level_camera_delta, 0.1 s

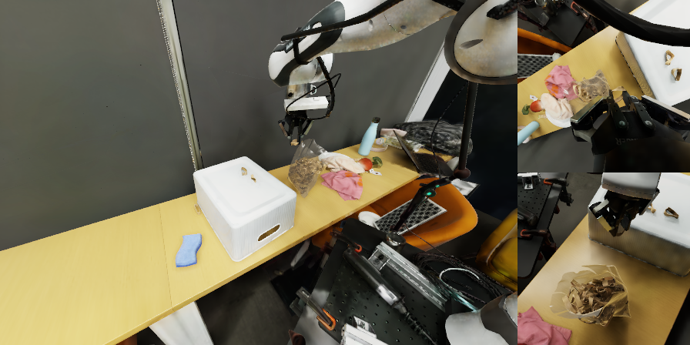R 152 283 663, 8 100 -3, -100 8 -6, 28. Camera 568, 1 55 83, 100 -2 0

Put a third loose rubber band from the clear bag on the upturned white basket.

R479499460500501504472
